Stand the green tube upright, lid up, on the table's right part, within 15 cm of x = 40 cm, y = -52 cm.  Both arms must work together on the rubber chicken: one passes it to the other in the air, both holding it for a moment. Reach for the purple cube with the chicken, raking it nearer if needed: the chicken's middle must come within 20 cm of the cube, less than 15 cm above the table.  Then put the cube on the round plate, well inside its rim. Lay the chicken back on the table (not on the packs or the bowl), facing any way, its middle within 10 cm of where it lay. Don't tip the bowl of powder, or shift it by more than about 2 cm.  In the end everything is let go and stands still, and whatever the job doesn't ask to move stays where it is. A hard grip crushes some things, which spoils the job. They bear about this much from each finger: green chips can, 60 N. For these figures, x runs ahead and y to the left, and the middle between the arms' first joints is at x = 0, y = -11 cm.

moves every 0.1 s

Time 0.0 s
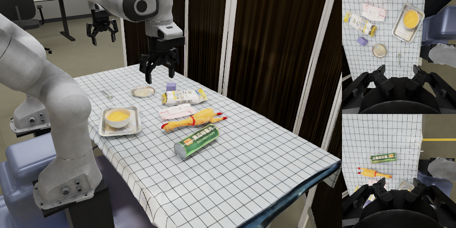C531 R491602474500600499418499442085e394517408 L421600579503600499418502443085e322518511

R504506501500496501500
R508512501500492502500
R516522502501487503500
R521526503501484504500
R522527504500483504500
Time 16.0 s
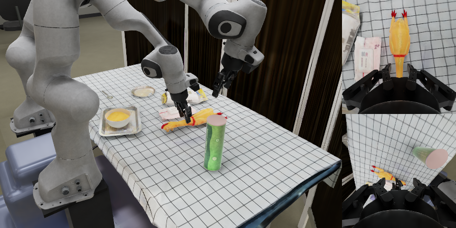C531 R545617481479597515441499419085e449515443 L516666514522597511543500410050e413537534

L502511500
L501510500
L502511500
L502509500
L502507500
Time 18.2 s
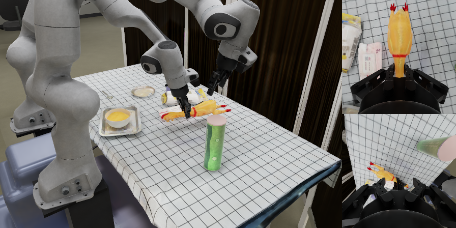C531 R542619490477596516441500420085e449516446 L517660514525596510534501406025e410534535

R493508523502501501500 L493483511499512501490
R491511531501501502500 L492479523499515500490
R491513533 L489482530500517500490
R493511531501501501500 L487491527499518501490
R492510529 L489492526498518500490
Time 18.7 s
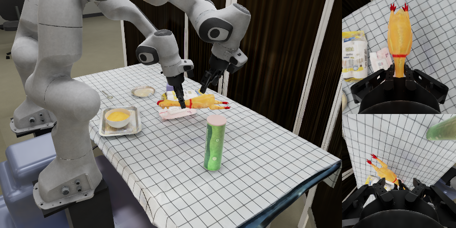C531 R536624505475595519440500420085e450518451 L513653526526597501504500400025e404529544

R492510529501501502500 L489489526499518500490
R492510529501501502500 L488489525500518500490
R494509527 L490491520500517501490
R495507522501501501500 L491492518499517501490
R498504513 L494495510499510501490
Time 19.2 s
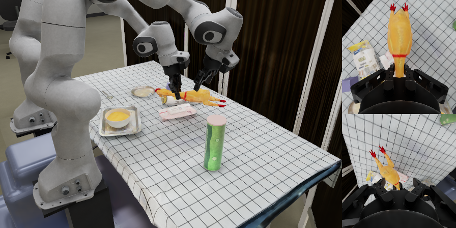C531 R532629518472594521439499421085e451520456 L509649539525597493473500404025e398527553

R499505511501501501500 L495496508499510500490
R498504512 L495496507500514500490
R498504511501501501500 L495496508499510500490
R499504510 L496497510500509500490
R500503508501501501500 L496498504500512500490
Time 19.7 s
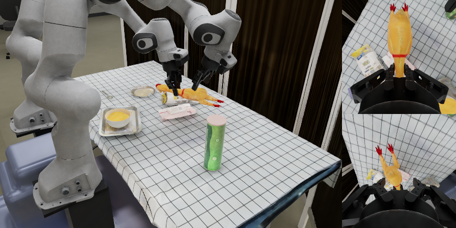C531 R530630523471593523438500422085e452521458 L508647543523597489454501411025e395527558

R499503509 L496497504500511501490
R499503505 L497498506499506501490
R500502504501501501500 L498498503499506500490
R500502506 L498498502500509500490
R499504507 L496498506500509500490
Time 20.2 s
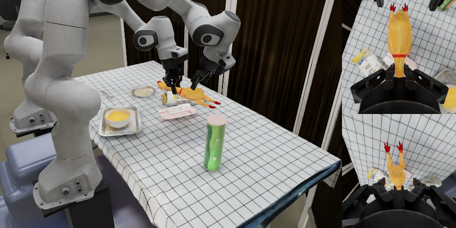C531 R529631526470592524437500422085e452522459 L507646545521597485441501419025e394527561

R499504508 L497498506500508501490
R500502505 L498499502499505500490
R501501502
R502500500 L499499499
L498500500
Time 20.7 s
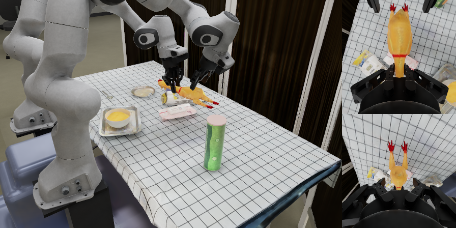C531 R529632527470592524437500422085e452522460 L507646547520597484437500423025e393528563

hold
hold
hold
hold
hold
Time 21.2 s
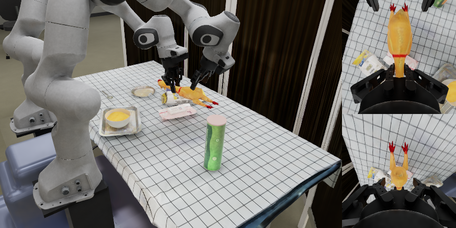C531 R529632527470592524437500422085e453523460 L506646547520597483436500423025e393528563

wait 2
R495513504
R492523507
R491527508
R494519506
R496511504
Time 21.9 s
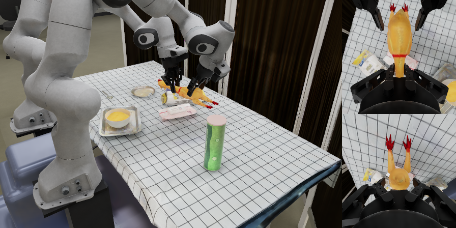C531 R526641530470592524437499422085e454525463 L506646547520597484436500423025e393528563

R496510503
R496511503
R497509502
R498506502
R498506502
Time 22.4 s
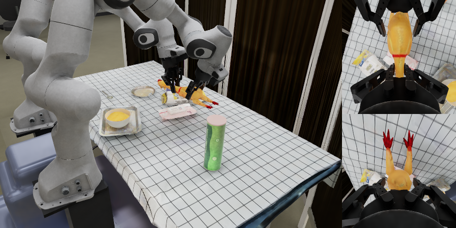C531 R525646531470592524437499422085e454526465 L506646547520597484436500423025e393528563

R497507502
R497506501500500500460
R498504501500500500460
R499501501500500500460
R500501501500500500460
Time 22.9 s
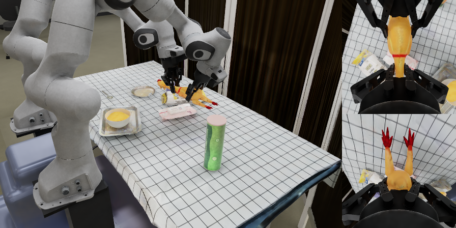C531 R524648532470592524437499422063e455527466 L506646547520597484436500423025e393528563

R500501500500500500460 L501499499
R500501500500500500460 L501499499
R499501500500500500460 L501499499
R499501500500500500460
hold
hold
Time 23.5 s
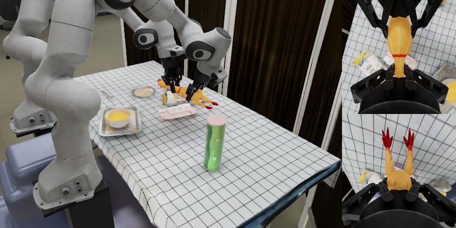C531 R524648532470592524437499422063e455527466 L506646547520597484436500423025e393527563

L500499499500500500540
L500498499500499501540
L498490501500499501540
L495485504500500501540
R500499501 L489477510501501501540
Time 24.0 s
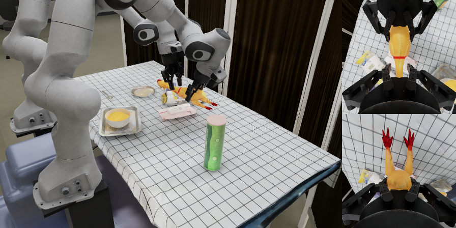C531 R524648532470592524437499422063e455527466 L506640547520597484437500422054e390525561

L486474513501502501534
L488480510500502501527
R499500508500504500490 L484490515500504501518
R498502515500507500490 L480498522501506501510
R497505525500509500490 L475501531502506501500
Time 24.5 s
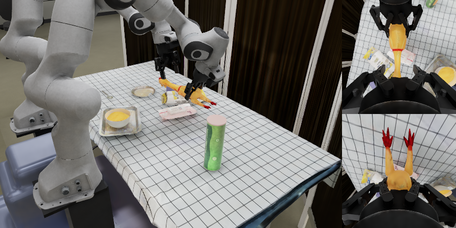C531 R523648536471592526431499427063e454527467 L499632555519597485432502427085e382519557

R497507531500511500490 L475501530502507502500
R498507534500512500490 L475504527501508502500
R497506533500512501490 L475503529501508501500
R498504519500507501490 L484503518501504501500
R500504516500506500490 L486503514501504501500
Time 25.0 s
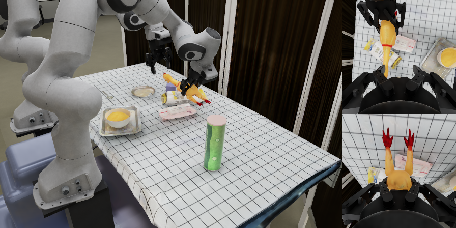C531 R521651550476592530419498441063e454531473 L489632567516598485424502436085e376517555

R500503517500508500490 L487503513501505501500
R497504522500507500490 L483503521501504501500
R498504514500503500490 L488502513
R501502508500503500490 L492502507500502501500
R502501508500504500490 L491502508501503501500
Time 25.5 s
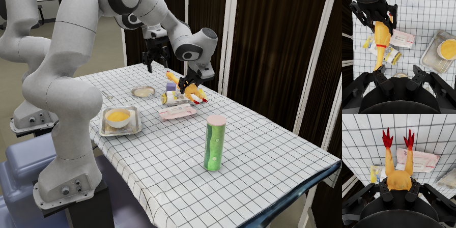C531 R521652557479592533414498449063e453533475 L485632573514598486420503440085e375516554

R499502511500504500490 L489503512501503501500
R498503511500503500490 L491503510
R500502508500503500490 L492502507500502501500
R501501507 L492502507
R500502508500502500490 L492502508
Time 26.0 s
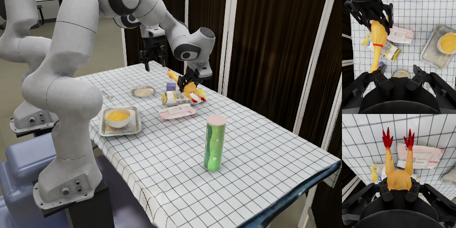C531 R520652561480592534411498454063e453534477 L482632577513598486418503443085e374515553

R499503508500503500490 L492503508500502501500
R500502505 L494502505
R500501502 L496502503
L497502502
L497502502
L497502502
L497502502
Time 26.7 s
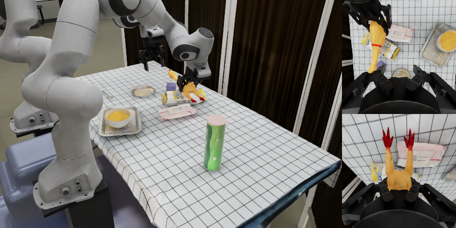C531 R520653563481592534410498456063e453534478 L481632578512598486417503444085e373515554

L498502502
L499501501
hold
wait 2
R501500497500497500490
R503500495500494500490
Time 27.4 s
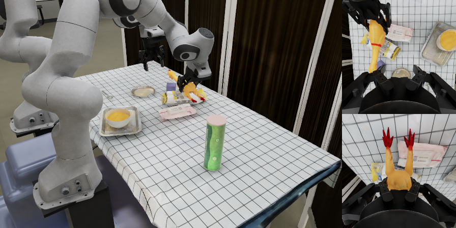C531 R520653562481592534412498453063e453535478 L480632578512598486417502444085e373515554

R505500488499488501490
R507500485499484501490
R508501482498482501490
R508501482498481500490
R507501483498480500490 L502503503501501500493
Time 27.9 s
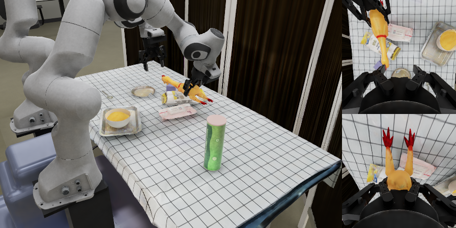C531 R524654554471593524431497428063e458537476 L480633578512598486417502445083e374516555

R507500483499481501490 L504505505501502500493
R508500481499481501490 L510513510501505500500
R509500481498480500490 L514518515502508501500
R508500482498481500490 L518522519502509501500
R507500483498481501490 L518521520502509501500
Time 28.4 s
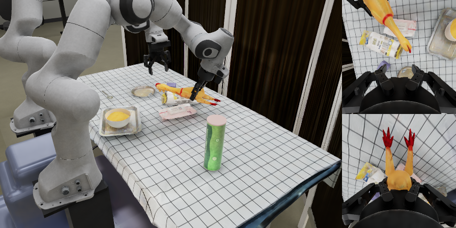C531 R528654545464593511461495408063e463540476 L486641585510599488410503456077e379523567

R508501481498481501490 L518520520503510501500
R509500481498481500490 L517520520503510502500
R508500482499481500490 L517520518503509502500
R507500482498481501490 L517518518503510501500
R508500480498481501490 L514515515503510501500
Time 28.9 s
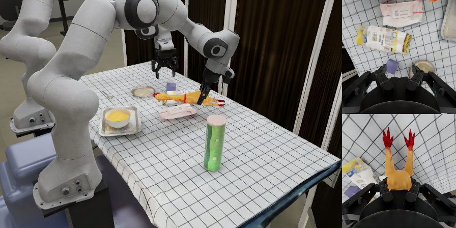C531 R532655535463593495496493400063e467543476 L494652595505599491404503473077e388534577

R509500481498480500490 L512513513502510501500
R508502481498480500490 L510510511502510501500
R508504481498481500490 L509509509503509501500
R509512479498481500490 L506507507503510501500
R510517477498481500490 L506505505503510501500
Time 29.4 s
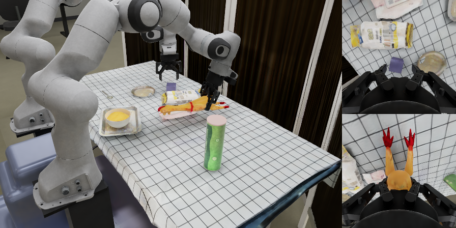C531 R537658525467592480533491406063e469546476 L498657600502600495400502491077e393540580

R508522482499486500490 L505504505502509501500
R505522488499491500490 L505504505502508501500
R503517492499493500490 L505503503501506501500
R501513496499496500490 L503502502501505501500
R501510499 L503501502501504500500
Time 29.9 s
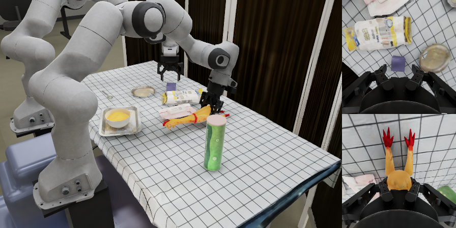C531 R539668520470592475545491411063e472550477 L500659602500600498400500503077e395543581

R501509498 L502501501501503500500
R501508499 L502501501
R500507499 L502501501501502500500
R500506499 L502501501501503500500
R500506499 L502501500
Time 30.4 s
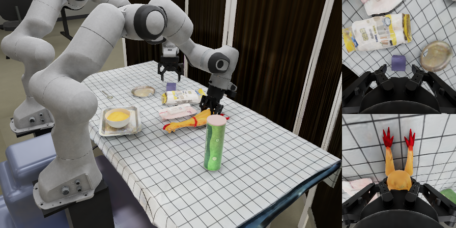C531 R539672520470592475545490411062e473552478 L500660603500600499400500507077e396544581

R501506499 L502501500500502500500
R500504499 L502500501
hold
hold
hold
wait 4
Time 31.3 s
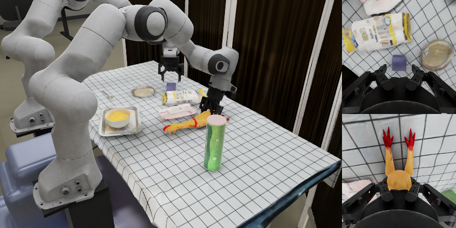C531 R539673520470592475545490411062e473552478 L501660603500600499400500509077e397545581

R500499500500500500522 L500510499
R500498500500500500522 L500521499
R500483500500500500522 L501525499
R500470500500500500516 L502519500
R499465499500500500507 L501510501
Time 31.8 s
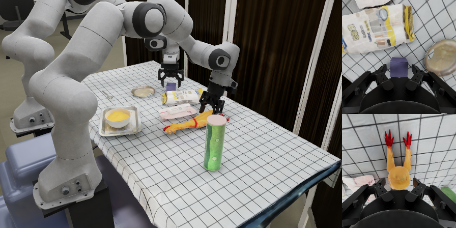C531 R540665520470592475545491411084e472549477 L501669603500600499400500509077e399548583

R499474499 L501508501
R499490499 L501507500
R499491500 L501504501501500500460
R499487500 L501501501501500500460
R499485500 L501501500500500500460
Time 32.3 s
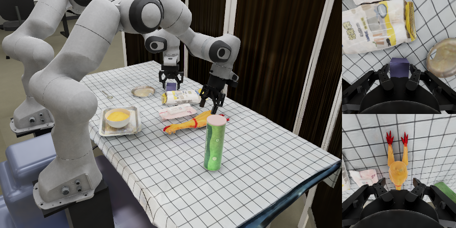C531 R540658520470592475545491411084e470545475 L501671603499600500400500509061e400549583

R499488500 L500502500500500500460
R499492500 L500502500500500500460
R499492500 L500502500500500500460
R499490500 L500502500500500500460
R499490500 L500503500500500500460
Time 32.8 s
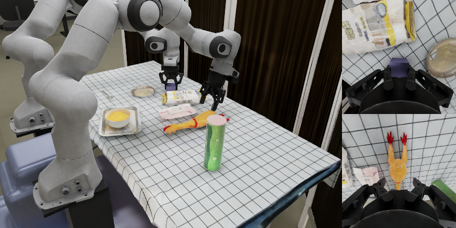C531 R539655520470592475545491411084e469544474 L501671603499600500400499509040e400550583

R500493500 L500502500500500500460
R500496500
R500498500
R499498500
R499498500
hold
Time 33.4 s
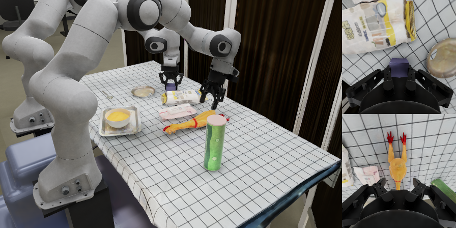C531 R539653520470592475545491411084e469543474 L501672603499600500400499509040e400550583

hold
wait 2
L499495500
L497488500
L490476499
L483468498
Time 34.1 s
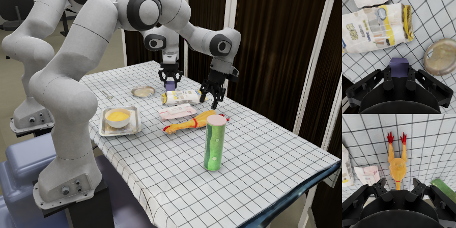C531 R539653520470592475545491411084e469543474 L499666603499600500400499509040e398546582

L474475498
L470488497
L466499496
L466499497
L465497498
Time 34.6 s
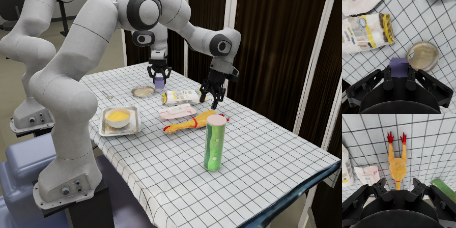C531 R539653520470592475545490411084e469543474 L483662602499600500400499509040e388535579

L466497497
L465499496
L466499497
L479498498
L485502498
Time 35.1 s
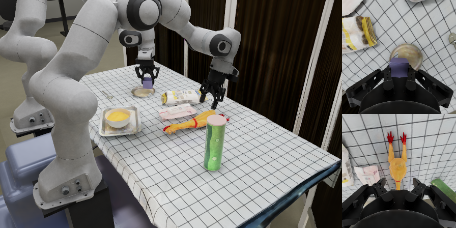C531 R539653520470592475545490411084e469543474 L469662602499600500400499509040e380528575

L486506497
L483507499
L488507501
L495507501
L497508499
